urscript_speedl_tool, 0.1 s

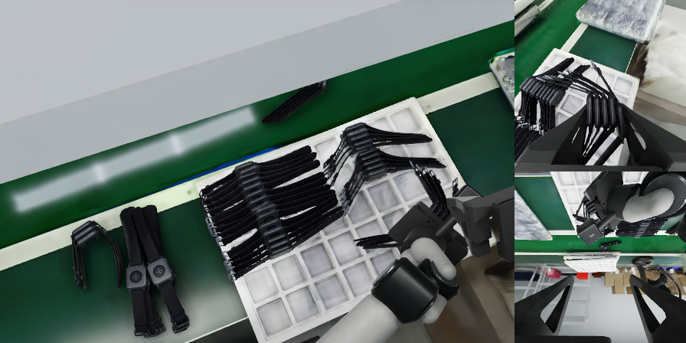R 277 533 158, -20 81 55, -94 1 -35, 89. L 301 762 174, 50 70 51, 72 0 -70, 49. Camera 891, 0 94 33, 100 0 0

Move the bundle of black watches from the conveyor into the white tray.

speedl(in_tool([0.000, 0.000, 0.000, 0.00, 0.00, 0.00]), a=5) # right
rq_move(2) # right
speedl(in_tool([-0.023, -0.001, 0.018, -0.01, -0.04, 0.00]), a=5) # left
rq_move(131) # left
